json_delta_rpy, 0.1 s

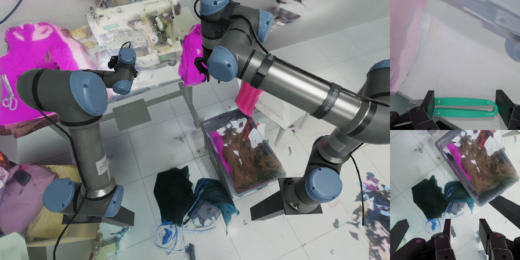R 377 -90 359, -3 -8 -100, -26 -96 9, 35. L 623 351 10, 20 29 -94, 74 -67 -5, 71. Camera -173 7 1049, 44 -2 -90, -4 -100 1

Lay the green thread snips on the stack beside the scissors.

{"left": {"position": {"x": 0.9, "y": 0.4, "z": 0.9}, "grip": 0.71}}
